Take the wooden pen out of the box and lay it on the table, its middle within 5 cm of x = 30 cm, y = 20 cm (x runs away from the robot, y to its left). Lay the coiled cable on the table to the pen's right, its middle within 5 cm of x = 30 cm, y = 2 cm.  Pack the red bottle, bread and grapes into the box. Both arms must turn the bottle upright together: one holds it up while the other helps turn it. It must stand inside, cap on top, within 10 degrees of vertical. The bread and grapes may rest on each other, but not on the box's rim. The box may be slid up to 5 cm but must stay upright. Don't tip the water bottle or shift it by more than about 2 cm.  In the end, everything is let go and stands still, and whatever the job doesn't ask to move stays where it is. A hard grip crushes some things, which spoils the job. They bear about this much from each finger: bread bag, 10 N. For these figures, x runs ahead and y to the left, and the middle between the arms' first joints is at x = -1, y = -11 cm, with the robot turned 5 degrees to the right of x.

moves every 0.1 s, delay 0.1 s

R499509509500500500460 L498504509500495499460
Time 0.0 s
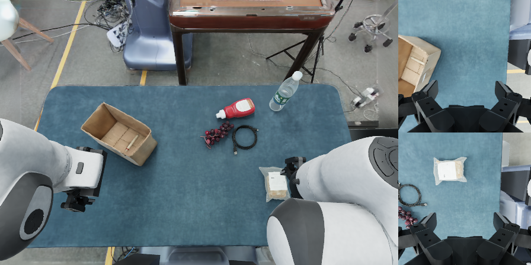C567 R558641264500600503495503400085e554559143 L433644270499600502495502400085e429559151

R498519519500500500460 L496507517501490499460
R496538537499499500460 L491515536501479497460
R494555552498499500467 L487523551501471496468
R491569562496499500476 L485529564500465494478
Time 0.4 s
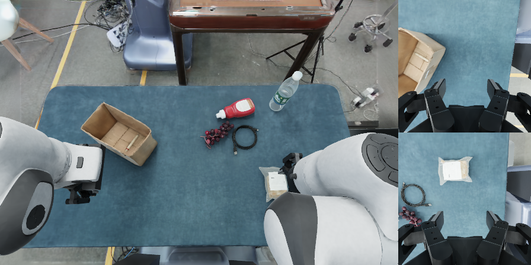C567 R558645269500600505495505400060e554557149 L432645274500600505506505400058e430558154

R490575568495498500484 L484533570499462494487
R489576573495499500493 L484535574498461493500
R488575576495499500500 L485535575498460493500
R488574577496499500500 L485534575499461494500
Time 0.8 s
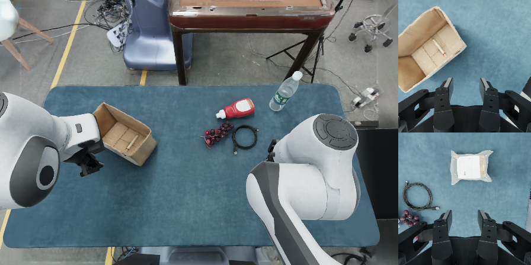C567 R556664286500600504497504400040e555551175 L427652292504600508542505410040e431552173

R489574577496499500500 L486533575499461494500
R490567570497500499500 L488530567500465495500
R492561564 L490527560500469495500
R493547551 L493521547500477496500
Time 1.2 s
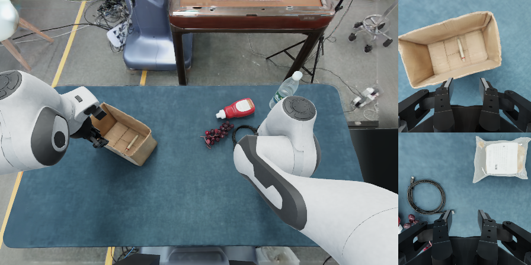C567 R554684305500600501499501400040e556555205 L422660310506599510573503431040e430551195

R495535539 L495515536500483496500
R496521526 L498509524500489497500
R498511516 L499505515500493498500
R498505510 L500503509500495499500
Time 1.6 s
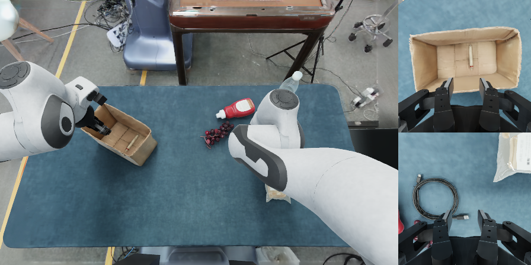C567 R553694315500600500499500400040e556561220 L421665319507599511582501443040e429553205

R498503506 L501502507500497499500
R498503504 L501502505
R498503503 L501503505
R499504503 L501503504
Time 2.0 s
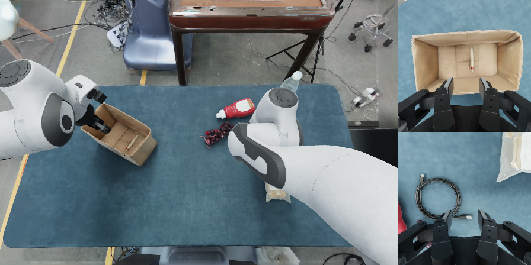C567 R552694316500600500498500400040e556562221 L421664320507599511583500445040e429553206

R499504503 L500503503
R500503502 L500502503
R501502502
hold
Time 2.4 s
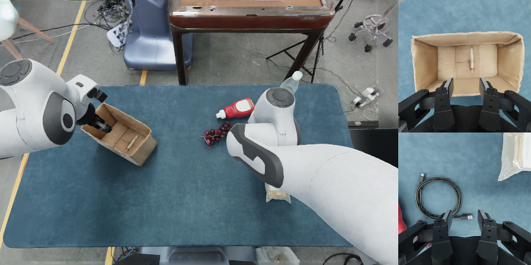C567 R552695317501600500498500400040e556562222 L421665321507599511584500446040e429553208

hold
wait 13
R500503501 L502510499
R501507504 L503521500500499500500
R501516507 L506538500
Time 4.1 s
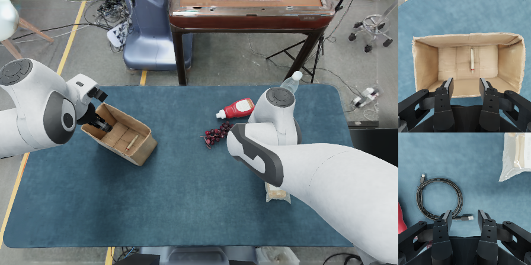C567 R552695317501600500498500400040e556563222 L421666322507599511584500446040e429553209

R501525510 L508552500
R501532510 L510561501499498500500
R501537510 L510564502
R501537508 L511563503500498500500
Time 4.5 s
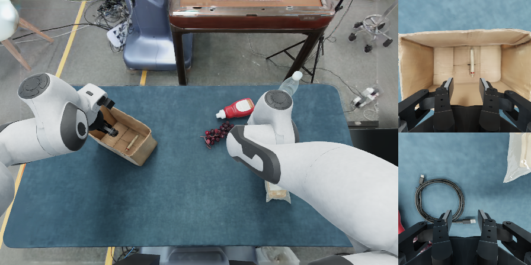C567 R553700318501600501498501400040e556565226 L423678322507599512585500447040e429556215

R500536507 L511562503
R500532506 L511560503500498500500
R499528506 L511559503
R499524506 L510554504499498500500
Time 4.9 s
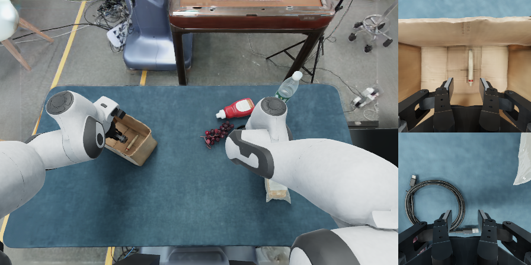C567 R553710319501600500498500400040e556570232 L425696322507599512586500448040e428560226

R499522506 L509550504
R500519506 L507542505
R500517505 L506536508500498500500
R500513505 L505527508
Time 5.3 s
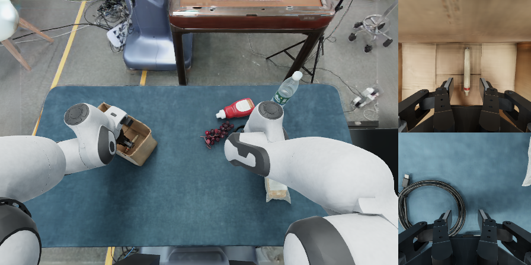C567 R553715319501600500498500400040e556572235 L427710321507599511586500450040e428566235

R500511505 L505521508
R500508505 L504513507
R500506505 L503508507
R500504504 L503505506
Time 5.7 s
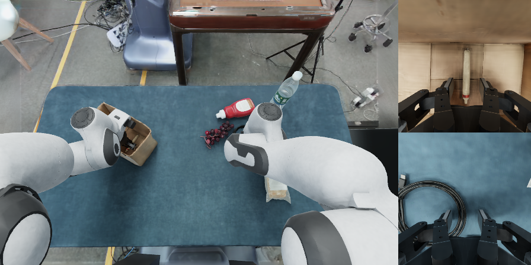C567 R553718319501600500498500400040e556574236 L428715322507599511587499451040e428569239

R499504504 L502504506
R499503503 L502504505
R499503502 L502504504
R500502501499500500460 L502504503500500501460
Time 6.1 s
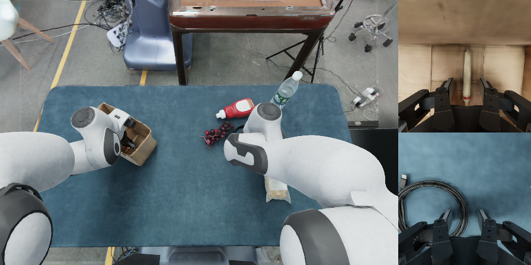C567 R553718320501600500498500400040e556574237 L428715323507599511587499451040e428570240

R500501501499500500460 L501504503500500501460
R500502502500500500463 L500502502500500501463
R500503500500500500472 L498501501500500501473
R500503499500500500480 L497500500500500501483
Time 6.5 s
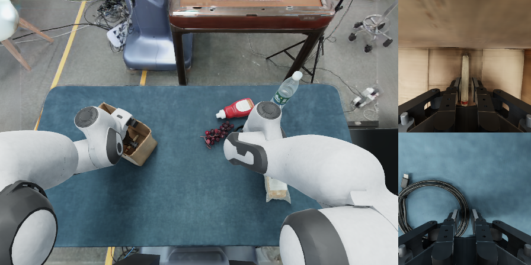C567 R553718320501600500498500400017e556575237 L430716323507599511587500451014e428570241

R500503499500500500485 L497499499500500500490
R500503499500500500485 L498499499500500500490
R500503499500500500485 L499499499500501500490
R500503499
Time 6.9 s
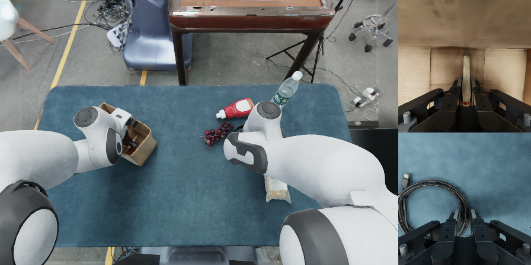C567 R553718320501600500498500400015e556575237 L429716324506599511587500451010e429571241

R500503499
R500503499
R500503499
R500503499
R500503499
R500503499
R500503499
R500503499
R500503499
R500503499
R500503499
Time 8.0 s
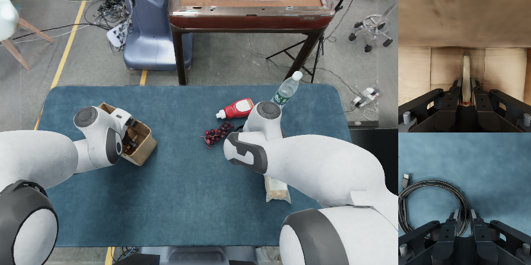C567 R553718320501600500498500400015e556575237 L429716324506599511587500450010e429571241

R500503499
R500503499
R500503499
R500503499
R500503499
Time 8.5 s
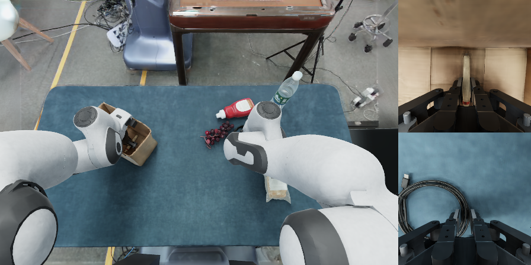C567 R553718320501600500498500400015e556574237 L429716324507599511587500450010e428570241

R500503499
R500503499
R502493495 L499487498
R504482490 L498475497
R508460481 L498459495
R512437471 L497448492
R502422456 L497435490
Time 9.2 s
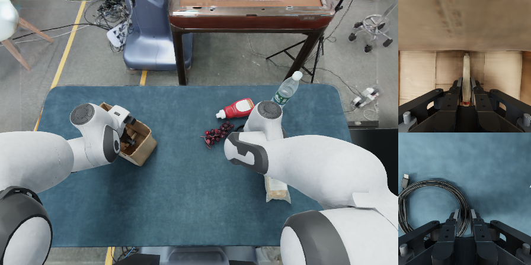C567 R553715320501600501498501400015e556573235 L429710325507599513586501450010e428567237

R491415444 L497428489
R467432435 L497423488
R446452430498498501490 L498421488498497500490
R429473429498498502490 L499421487498497500490
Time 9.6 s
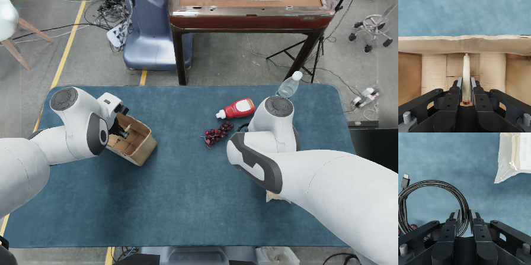C567 R551696311502600502498502400015e555561220 L428689325507599513586501448010e429559224

R423487431 L500423486498498500490
R425492434 L497435471498504500490
R429493439 L494447457497510500490
R431492442 L489472435497519500490
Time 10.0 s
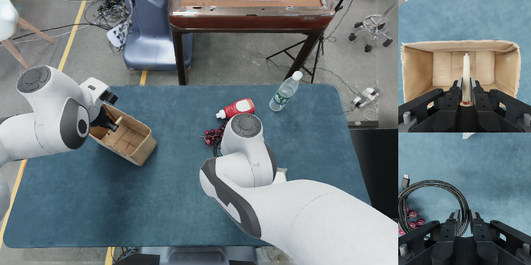C567 R527693295501600499501499400015e550556208 L427667321507599513584501447010e430553207

R433492444501500501490 L485493417497525499490
R433492445 L484507405498530499490
R434492445 L484513398498531498490
R435492446 L487516398499532497490
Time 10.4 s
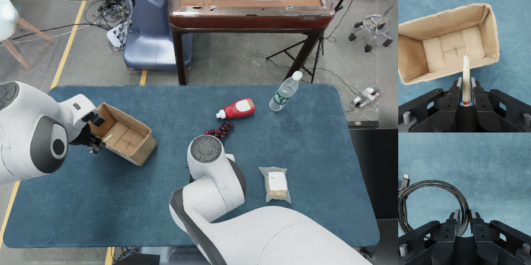C567 R503693281501600500502500400015e545555203 L421664301508599509568501427010e430551189

R436493447 L488518399499532497490
R436494449500500500490 L490533410500529498490
R437495450 L493547420500526498490
R440504456 L497564442501519497490
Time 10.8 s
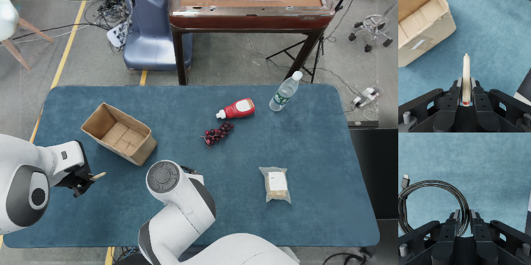C567 R481693266500600500502500400015e541555200 L415671274511599503542498409010e429552171

R444514461 L499577462502514498490
R459532471 L500580481501508498490
R471545481 L501580492499504499490
R485551490 L502573500
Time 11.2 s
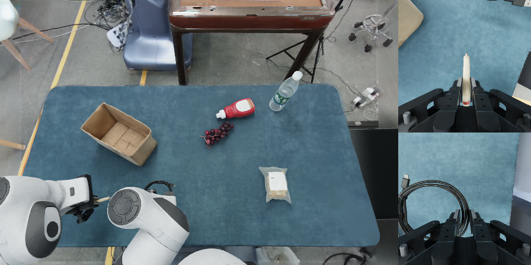C567 R464696254500600501502501400015e535557202 L415691261513599505529501404010e427552173

R494552497 L499569503497500500490
R499544501 L494560503497500502490
R501536503 L490552505497500504490e526516601
R500524502 L488541507497501505490
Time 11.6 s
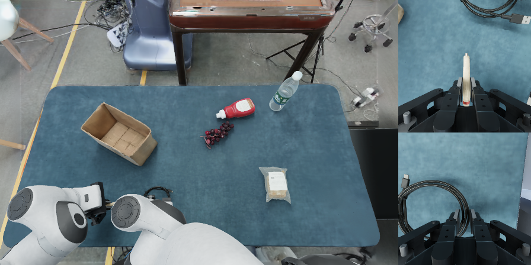C567 R461711252501600500502500400015e528563213 L418707259517598505529500404010e425552197

R499514502 L488532508497501504490
R499505501 L491522509498500503490
L493514509498500503490
R500496501 L495509508
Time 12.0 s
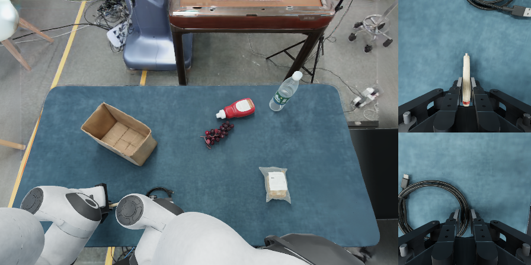C567 R461718252501600499501499400015e525567218 L416715259515599503528499404010e430555212

R501496501 L497506507
R502497501501499500525 L498505506500499502530
R502497501501499500525 L498505505500499502530
R502497500501499500525 L498505504499499501529
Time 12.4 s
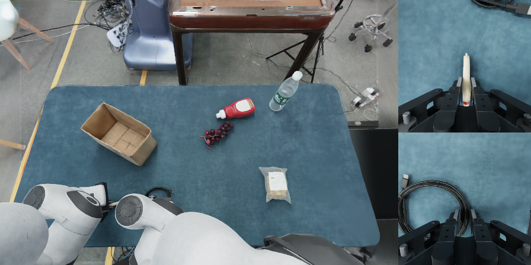C567 R461717252501600499502499400019e525567218 L415716260514599503528499404016e431555215

R502497499500499500517 L499504503499500501519
R502497499500500500509 L499503502499500501510
R502497499
R502497499
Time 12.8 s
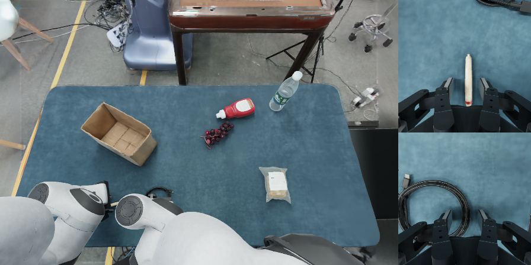C567 R461717252501600500502500400040e525567218 L415717261513599502527498404040e432556217

R502497499
R503498498 L499498499
R503499498
R502500498 L501498500
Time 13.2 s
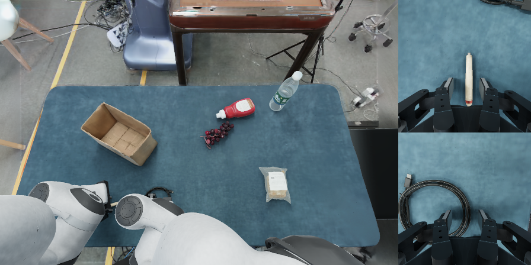C567 R461717252500600500502500400040e525567217 L414717261512599502527498404040e432556218

L502498500
L502498500
L502498500
L501498500
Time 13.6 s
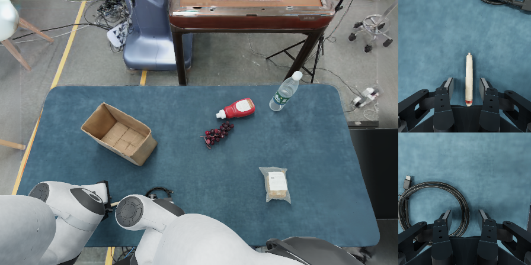C567 R461717252501600500502500400040e525566217 L414717261512599501528498404040e432556218

L501498499
hold
hold
hold
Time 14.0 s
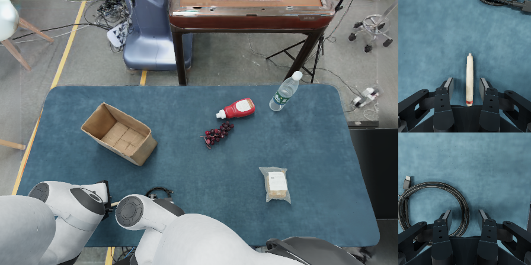C567 R461717252501600500502500400040e525566217 L415717262513599502528498404040e432556217

L500500498
L500500497
L500500498
hold
hold
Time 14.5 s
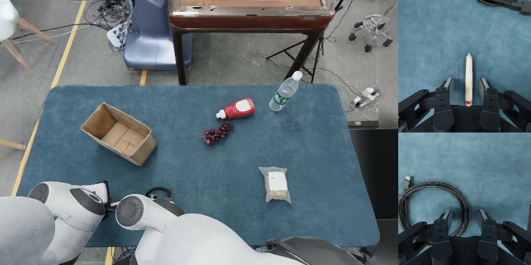C567 R461717252501600500502500400040e525566217 L415717261513599502528498404040e432556217

hold
hold
R501487501 L500490500
R502475503 L500479500
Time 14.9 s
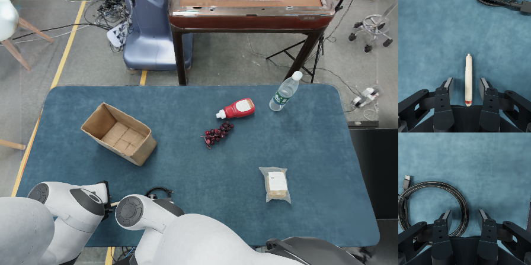C567 R461716252500600500502500400040e526566216 L415717261512599502528498404040e431556216

R506449506 L501456500
R510428510 L505437500502498498500
R522419523502498499538 L507419498502498496500e480489363
R533420535503496499538 L503405496503497497500e493500350
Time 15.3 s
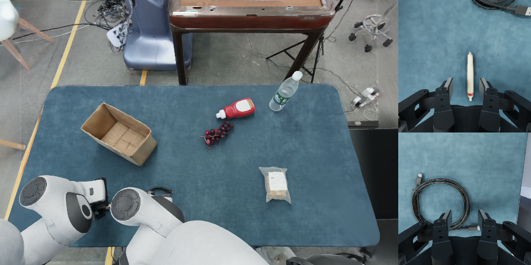C567 R461704254499600497502497400042e531561211 L415709262511599499526496403040e427553202

R546442550503495499535 L500397497504497498500e505511352
R554465561502494499527 L501398497505498498500
R557488567500494499518 L512407504504499492530
R556502571499494499510 L520415512504501487530
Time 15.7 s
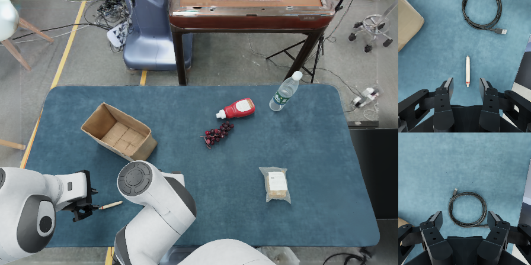C567 R473686269500600501508501400072e540555200 L415682262515599502528497404041e424554167

R552507574498494499500 L532430524504503478527
R548509576498493499500 L544442535504505470518
R545510578498492499500 L551460543504507465509
R545511580499492498500 L552474547504508463500
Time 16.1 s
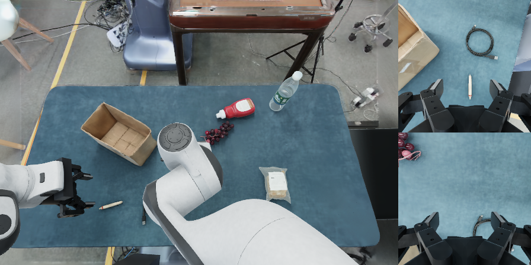C567 R490685290499600501513501401078e544556207 L424661268535593508527499404070e421559154

R546511581499492498500 L551485549504509463500
R547511582499492498500 L549491551504509463500
R548511582499492498500 L547494554505509464500
R549511583500492498500 L546494556506509465500
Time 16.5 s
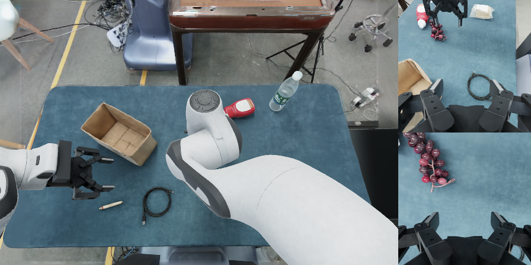C567 R505686312498600500521501402078e547561219 L441655279569572510520494402070e411556167

R549511584500492497500 L544494558507508466500
R550512585500492497500 L544495561508508466500
R549512585499492497500 L542497562509507468500
R550512585499492497500 L541501564511506469500
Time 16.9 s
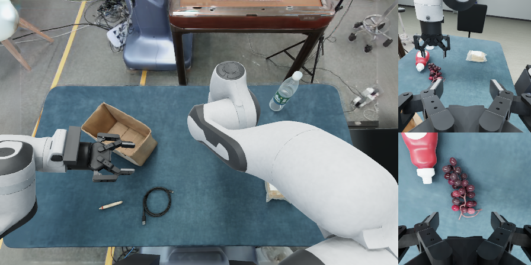C567 R521687334498600501528501404078e551570231 L457650290592538507511491401070e416553192

R545512579499493497500 L537506559511506474500
R541512572500494497500 L533511553510505478500
R531512557500496497500 L525512543509504484500
R523511545500497496500 L517509535508503487500
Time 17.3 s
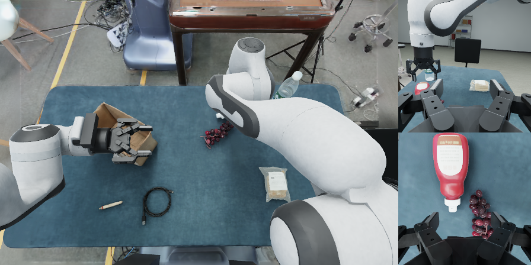C567 R534688353497600500534501406078e555581243 L469648303599511504505494400070e434557220

R513509530500498496500 L507504526507502490500
R507506520500498496500 L501499520507500493500
R505504513500499496500 L499497516507499495500
R504503509500499496500 L499496514507499496500
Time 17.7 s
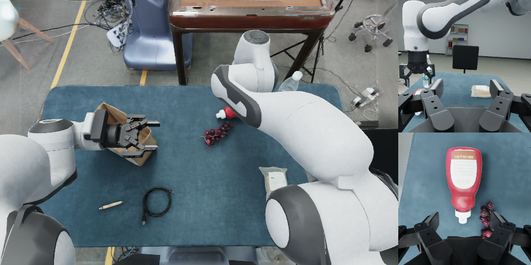C567 R538690360497600500536501407078e556588248 L472651307600505502502494400070e440563230

R504503508500499496500 L501496513506499496500
R504503507500499496500 L502497512506499496500
R503503506500500496500 L502499510505500497500
R502503504 L501502507503500498500
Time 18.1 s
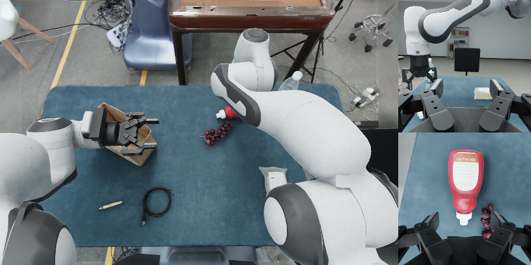C567 R538690362498600500537500407078e556589249 L472649309600502503503498400070e440564231

R502502503 L500503504
R502501501 L500502502
hold
hold
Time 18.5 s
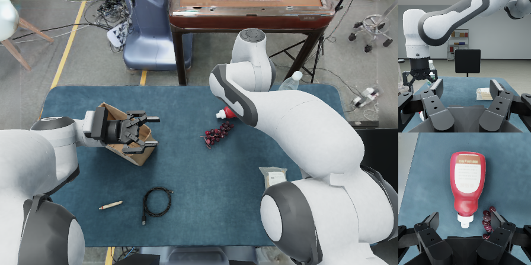C567 R538691363500600500537500407078e555591250 L472651310600501503503500400070e441565233

L500497499
L500497499
L500498499
L500498499
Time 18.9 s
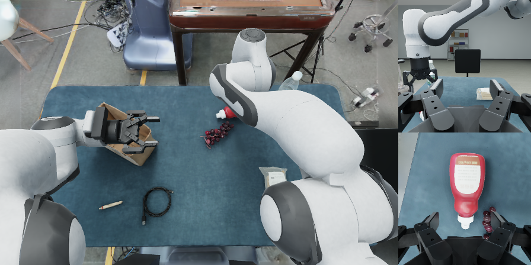C567 R539691363501600500536500407078e555591250 L472651310600501502502500400070e441565233

L500498499
L500498499
L500498499
L500498499
L500498499
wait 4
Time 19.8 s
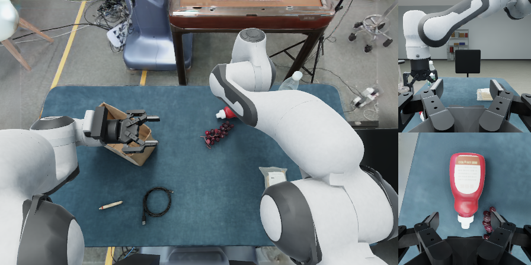C567 R539691363501600500536500407078e555591250 L472650310600500502502500400070e440565233

hold
R499510498
R499522498
R498538499
R497550502501502500500
R496556506
R496557508502502501500
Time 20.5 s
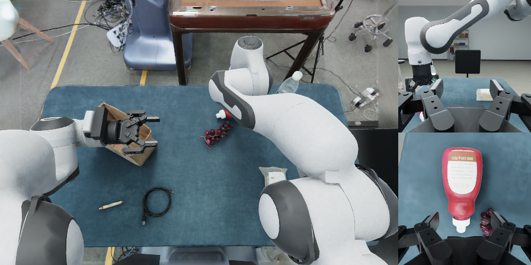C567 R538699360501600498536497407078e554593251 L472650310600500503503500400070e440565233

R496549509503502501500
R497541510503501501500
R497529511503501501500
R497521512503501500500
